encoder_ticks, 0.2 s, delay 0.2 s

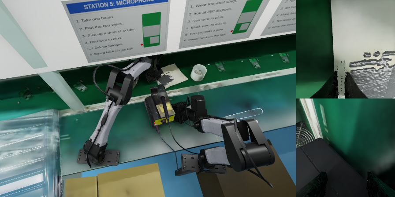R joints 14 81 17 19 -33 87, 265 -96 29, 45 66 -60, -65 -22 -73, 45. L joints -26 148 128 -57 9 -58, 482 -12 -7, 13 -24 -96, 49 -83 27, 9. Camera -102 6 824, 47 3 -88, 6 -100 0
2210,2971,2245,2267,1674,3033,45,1748,3733,3510,1400,2152,1388,9

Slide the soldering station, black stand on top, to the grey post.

2274,2972,2231,2370,1715,3084,45,1748,3741,3519,1390,2153,1390,0
